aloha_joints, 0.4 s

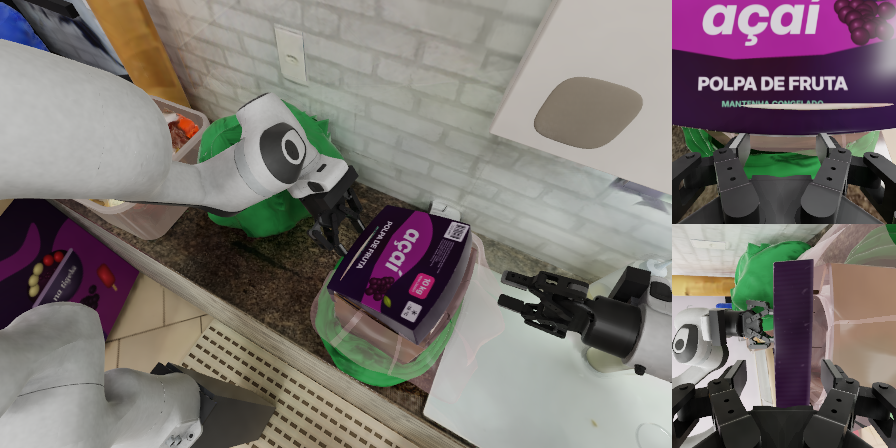R joints 12 -5 -23 -140 69 101 -89, 456 -176 293, 7 93 -35, -3 -35 -94, 66. L joints -41 0 31 -137 -51 127 76, 463 116 199, -5 -62 -78, -100 8 0, 59. Camera 158 -13 793, 46 25 -85, 49 -87 1
[-0.711, -0.003, 0.545, -2.393, -0.893, 2.223, 1.326, 0.70, 0.212, -0.083, -0.409, -2.442, 1.210, 1.762, -1.559, 0.78]

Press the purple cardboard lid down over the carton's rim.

[-0.725, -0.004, 0.529, -2.393, -0.903, 2.241, 1.306, 0.70, 0.195, -0.094, -0.425, -2.435, 1.175, 1.737, -1.546, 0.78]
